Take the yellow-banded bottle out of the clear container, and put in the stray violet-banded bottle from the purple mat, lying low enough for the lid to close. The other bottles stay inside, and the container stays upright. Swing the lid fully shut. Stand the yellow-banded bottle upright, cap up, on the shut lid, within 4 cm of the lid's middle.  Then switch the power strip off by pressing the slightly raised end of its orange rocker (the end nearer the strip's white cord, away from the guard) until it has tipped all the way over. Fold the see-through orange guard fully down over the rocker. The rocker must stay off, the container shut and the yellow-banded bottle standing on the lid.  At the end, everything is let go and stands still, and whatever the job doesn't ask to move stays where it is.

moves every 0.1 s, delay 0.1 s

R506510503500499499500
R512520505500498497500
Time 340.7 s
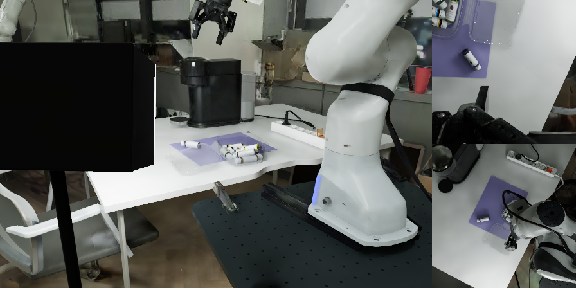C519 R490516528470595506422479440088e570432424

R523538510500496494500
R532551515500494492500
R539562520501492491500
R542567522501491490500
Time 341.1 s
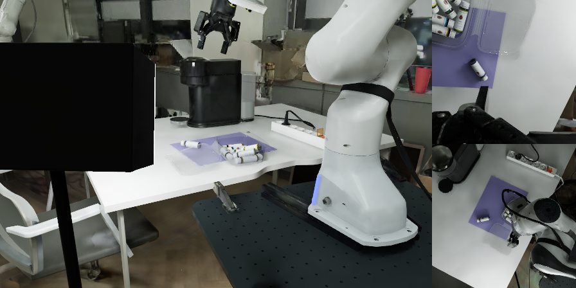C519 R497527530476597503424483438088e568432428

R543569522501491490500
R543569522501490490500
R542568521501490490500
R542568522501490490500
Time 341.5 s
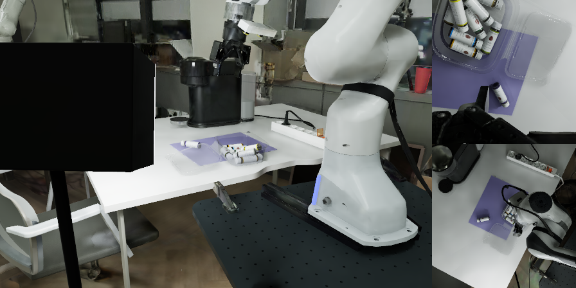C519 R509548535485599501427489432088e564433437

R541566521501490490500
R541565521501491490500
R536557519501491491500
R531550517501492492500
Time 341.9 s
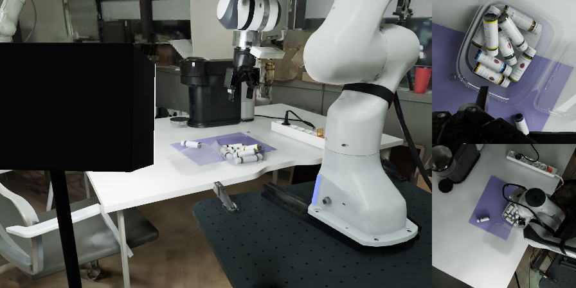C519 R521567540494600499432495427088e559435448

R523535514502494494500
R516524512502495496500
R509511510502496498500
R506503508502497499500
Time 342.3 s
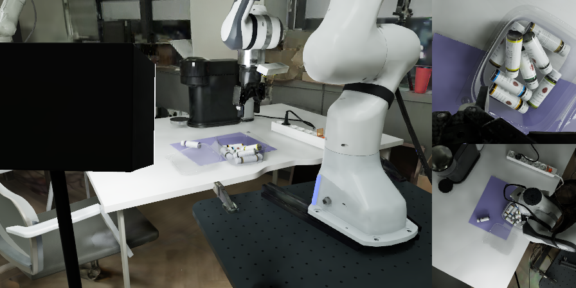C519 R526576542499600499435498424088e556437455

R504499507502498499500
R504497507
R503498507
R503498506
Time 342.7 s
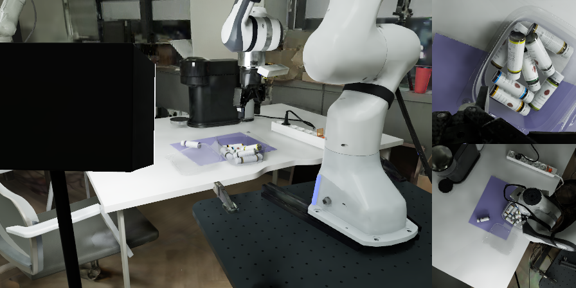C519 R526577542499600499435499424088e556438456

R503498505
R502499503
R502500502
hold
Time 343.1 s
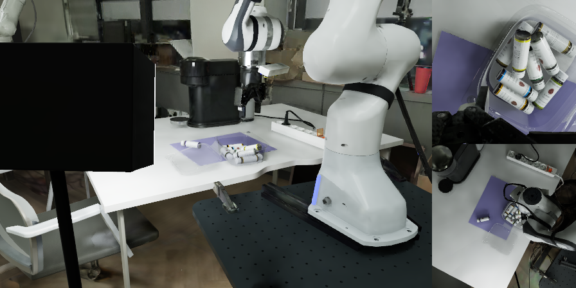C519 R527577544500600500436500423088e556438456

hold
hold
hold
R500512499500500500460
R502524498500500500460
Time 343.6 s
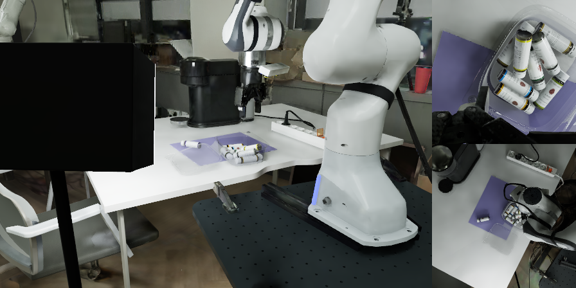C519 R527577544500600501436500423085e556438457

R503538497499500500460
R504548495499501500460
R504550494499501500469
R503549493499502501478
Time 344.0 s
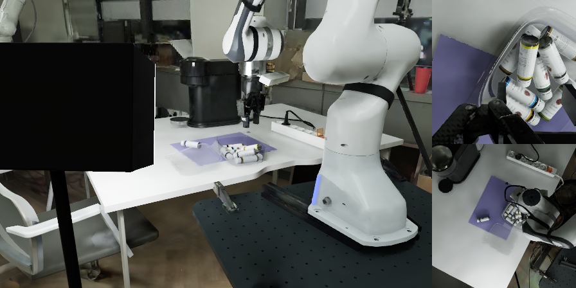C519 R529588544501600501437502423048e553441463

R500540494499502502487
R499532495
R497525496
R495521497
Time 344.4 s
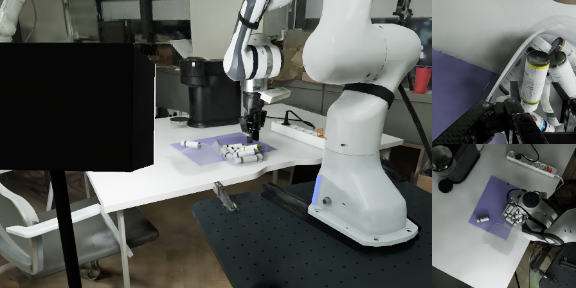C519 R530599543502600500436501423035e550446470

R494519497
R494518498
R494513499
R495509499
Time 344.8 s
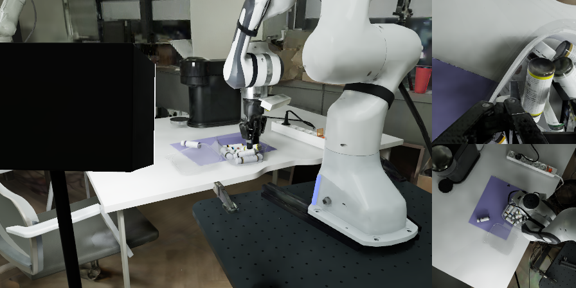C519 R530603543501600501436502423035e549448473

R495506497
R495504496
R495503496499501501465
R495503496499501501465
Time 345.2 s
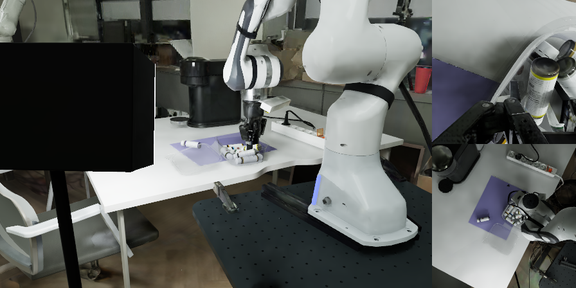C519 R530604543501600501436501423033e548449474

R496502497499501501467
R499501499499501501476
R499501499499500501476
R499501499500500500476
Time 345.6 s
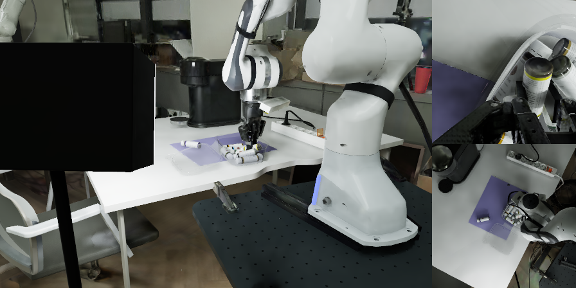C519 R529605542500600500436500424024e548449474

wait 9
R500489499
R500476499
R499456501
R499437503
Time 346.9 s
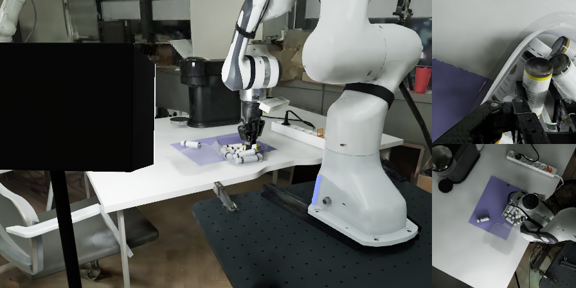C519 R528604542500600501436500423024e549449473

R493433513500493503490
R488436523501486507490
R480453534502477510490
R474470542501472513490
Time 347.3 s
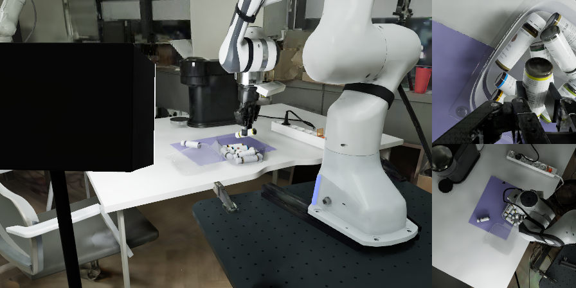C519 R523588548496600503445500417024e551444468

R469484547501469514490
R465492552501467515490
R465499553501466516490
R465502553501466516490
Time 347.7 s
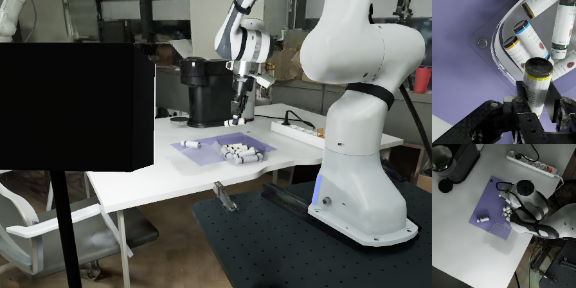C519 R513585561482598502474498404024e553448473

R466509553501469515490
R465515554501472515490
R469523549501477513490
R472529543501480512490
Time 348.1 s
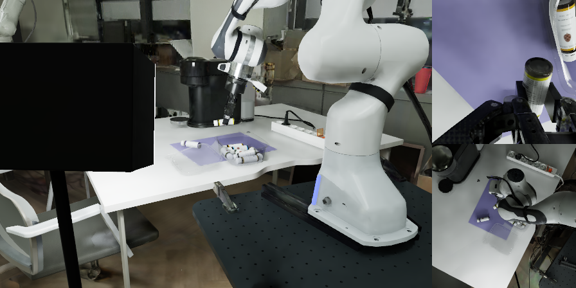C519 R504590574471596497503498400024e554458485

R480526534500485510490
R485520527500489508490
R492507520500493506490
R496496515500495505490
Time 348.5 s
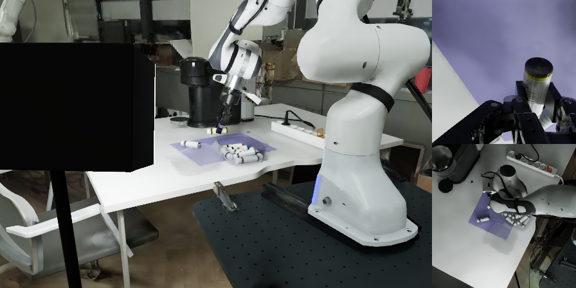C519 R499601580466594495514500401024e554468494

R499488510500497504490
R501485507499497503490
R502485505499498503490
R503486504499498503490
